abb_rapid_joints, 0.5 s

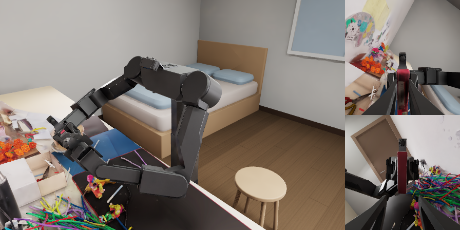R joints -36 49 55 -78 -96 64 12, 407 -164 226, 15 97 21, 87 -2 -50, 47. L joints 34 -8 -39 83 79 -34 -32, 433 -107 269, 10 -97 22, -87 2 50, 16. Camera 684 778 730, -61 -67 -41, -74 67 0
T_ROB_R: MoveAbsJ [-35.8,49.5,55.5,-78.3,-95.9,64.1,12.0], vmax, fine, tool0;
T_ROB_R: g_MoveTo 47.2;
T_ROB_L: MoveAbsJ [33.5,-8.3,-38.7,82.7,78.9,-33.6,-31.8], vmax, fine, tool0;
T_ROB_L: g_MoveTo 16.4;

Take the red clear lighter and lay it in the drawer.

T_ROB_R: MoveAbsJ [-36.5,46.0,55.2,-81.9,-94.5,57.7,11.8], vmax, fine, tool0;
T_ROB_R: g_MoveTo 47.8;
T_ROB_L: MoveAbsJ [33.5,-8.3,-38.6,82.7,78.8,-33.6,-31.8], vmax, fine, tool0;
T_ROB_L: g_MoveTo 0.0;
